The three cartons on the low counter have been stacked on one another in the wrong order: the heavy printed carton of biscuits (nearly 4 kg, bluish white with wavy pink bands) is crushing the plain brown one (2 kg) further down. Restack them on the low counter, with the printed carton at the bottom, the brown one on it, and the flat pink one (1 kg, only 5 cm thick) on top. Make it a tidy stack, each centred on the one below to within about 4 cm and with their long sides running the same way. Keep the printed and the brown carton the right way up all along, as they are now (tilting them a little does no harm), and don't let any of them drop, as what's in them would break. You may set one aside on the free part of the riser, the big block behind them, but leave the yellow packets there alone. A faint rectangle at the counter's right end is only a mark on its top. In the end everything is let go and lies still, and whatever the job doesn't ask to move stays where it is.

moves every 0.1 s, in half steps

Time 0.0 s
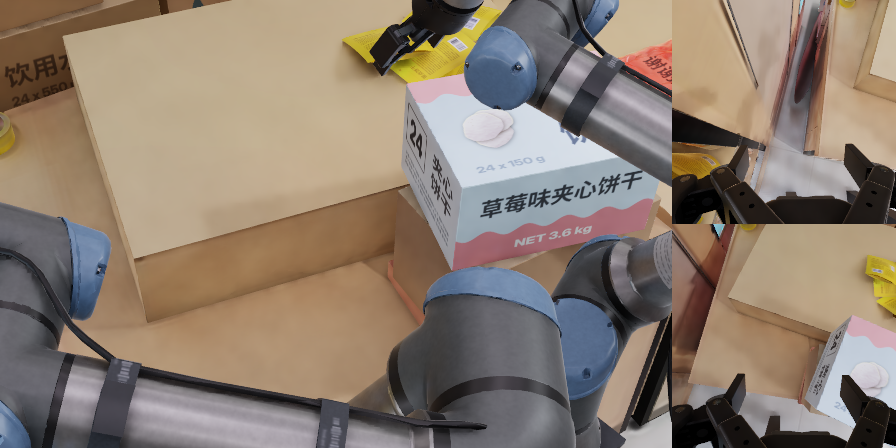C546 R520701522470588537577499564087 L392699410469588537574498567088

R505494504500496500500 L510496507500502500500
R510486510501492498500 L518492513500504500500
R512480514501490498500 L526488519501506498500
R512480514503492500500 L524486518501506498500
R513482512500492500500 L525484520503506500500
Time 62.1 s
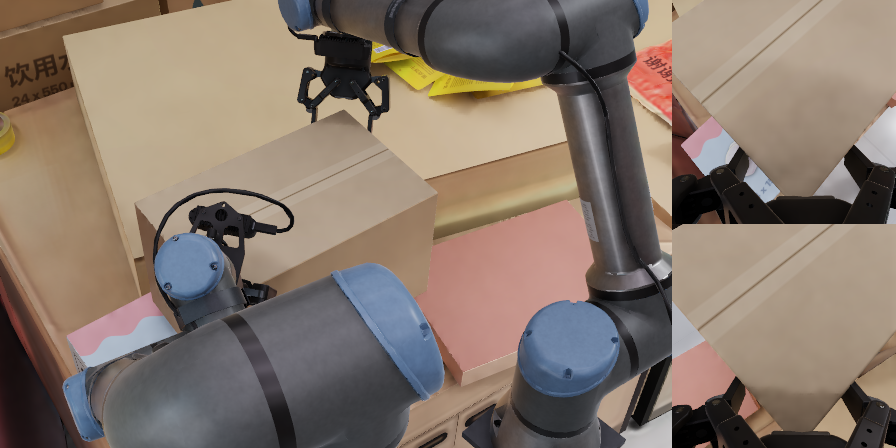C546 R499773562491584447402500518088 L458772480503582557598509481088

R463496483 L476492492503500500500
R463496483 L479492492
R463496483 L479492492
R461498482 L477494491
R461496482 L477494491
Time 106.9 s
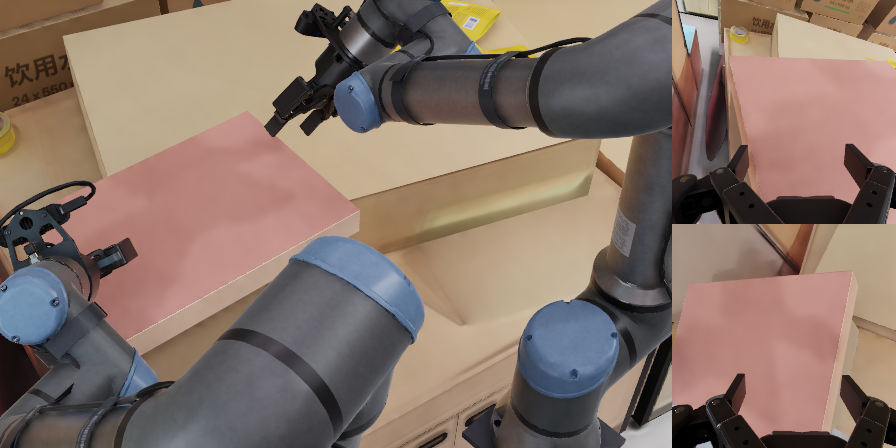C546 R478746538437577487553554565087 L415748476496564577590469530088

R518380513 L519380514
R516382512 L521382515
R511398508 L518398516
R508414506 L515414511
R506454502 L506452505
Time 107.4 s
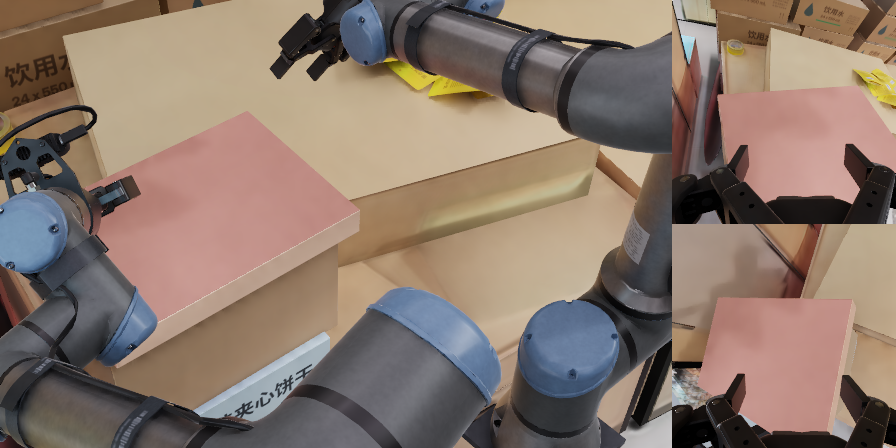C546 R481723540437577487553554565087 L419725478496564577590469530088

R503480502 L503478502
hold
hold
hold
hold
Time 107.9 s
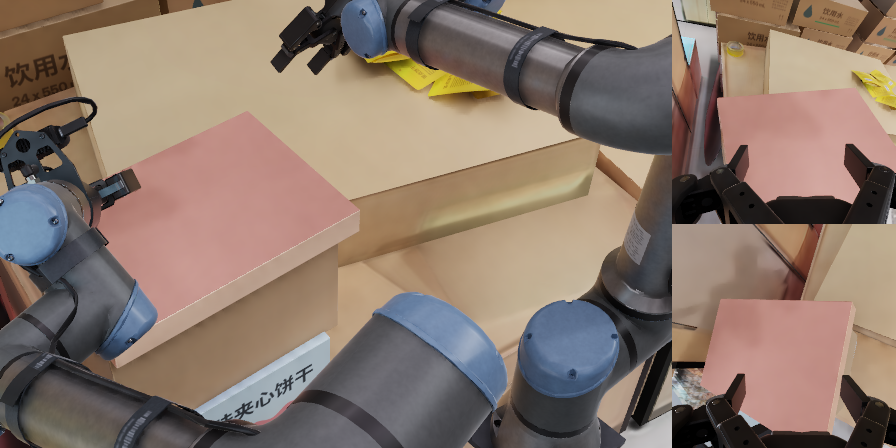C546 R481721540437577487553554565087 L419723479496564577590470530088

hold
hold
hold
hold
hold
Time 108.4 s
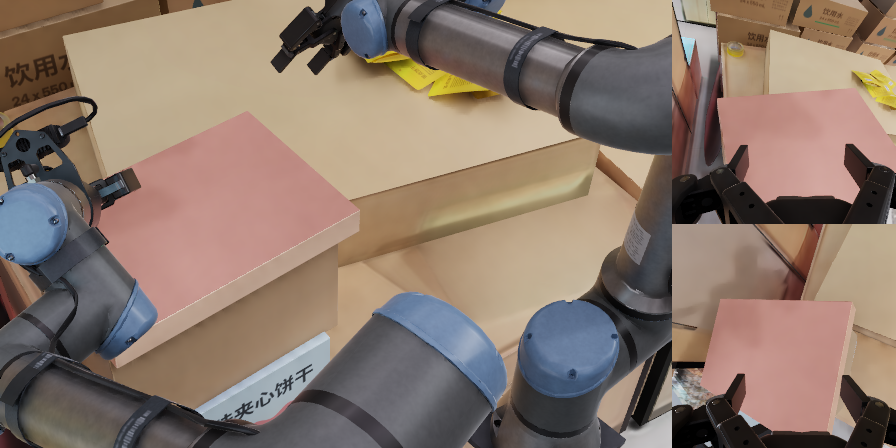C546 R481721540437577487553554565087 L419723479496564577590470530088

hold
hold
hold
hold
hold
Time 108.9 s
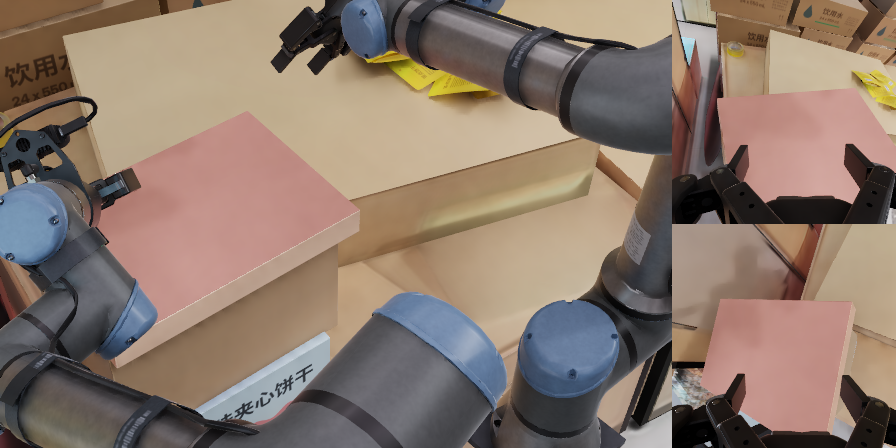C546 R481721540437577487553554565087 L419723479496564577590470530088

done
